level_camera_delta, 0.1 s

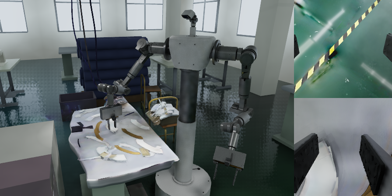R -272 809 1552, 0 100 1, -82 1 -57, 44. L 427 852 1000, -36 70 -61, -86 -1 50, 94. Base. Head -50 50. Camera 877, 0 34 94, 100 0 0

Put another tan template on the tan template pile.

R448501499499509500500 L500500500500500500500 B500500500
